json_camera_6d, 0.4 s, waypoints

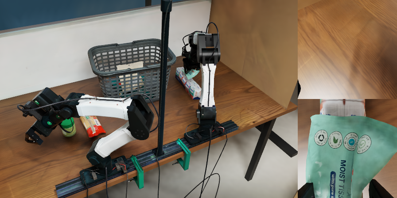R 243 -158 1559, -7 64 76, 95 -20 25, 51. L -443 122 1034, -74 40 54, 23 -60 77, 109. Camera 949, 0 -79 -61
{"right": {"position": [0.243, -0.158, 1.559], "rotation": [-0.309, -0.741, 0.596, 0.949, -0.196, 0.248], "gripper": 0.051}, "left": {"position": [-0.443, 0.122, 1.034], "rotation": [-0.632, -0.693, -0.348, 0.235, -0.598, 0.766], "gripper": 0.109}}

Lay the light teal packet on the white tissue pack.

{"right": {"position": [0.237, -0.147, 1.579], "rotation": [-0.297, -0.766, 0.570, 0.951, -0.186, 0.245], "gripper": 0.010}, "left": {"position": [-0.443, 0.122, 1.034], "rotation": [-0.633, -0.693, -0.346, 0.236, -0.598, 0.766], "gripper": 0.110}}
